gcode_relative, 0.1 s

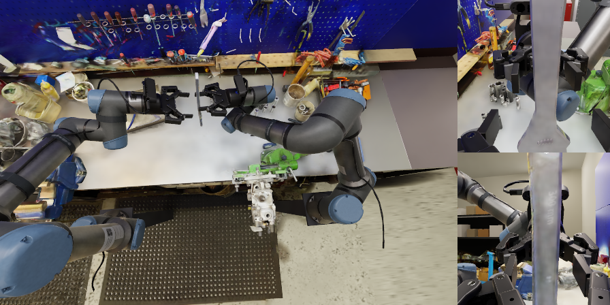R 442 43 374, -18 96 23, 98 19 1, 58. L 440 74 353, 10 -92 -37, -99 -12 1, 88. Camera 68 -29 995, 26 -4 -96, -8 -100 2

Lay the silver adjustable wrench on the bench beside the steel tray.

T1 G91 G1 X0.0 Y0.0 Z0.0 A0.0 B0.0 C0.0 S17.2
T2 G91 G1 X0.9 Y-6.9 Z-3.2
